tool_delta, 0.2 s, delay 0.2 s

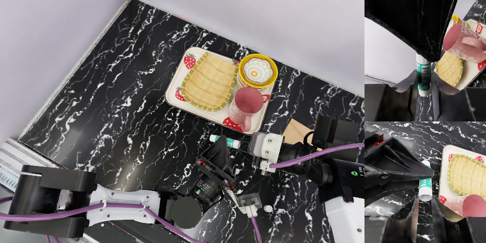R 139 543 120, -83 44 35, 25 -28 93, 18. L 103 561 128, 64 -7 77, 37 90 -23, 18. Camera 766, 0 95 31, 100 0 0

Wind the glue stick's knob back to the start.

R500501499500500500532 L502501500500499500482
